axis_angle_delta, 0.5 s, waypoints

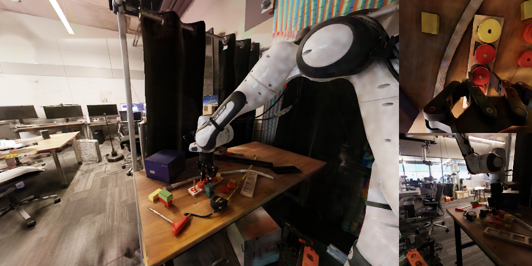R 580 14 40, 0 0 -100, -100 1 0, 36. Camera 135 471 457, 71 -66 -24, -69 -72 -3

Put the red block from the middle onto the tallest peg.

position: -0.2 3.2 4.3; rotation: -0.15 0.99 0.01 0.4; gripper: 0.0
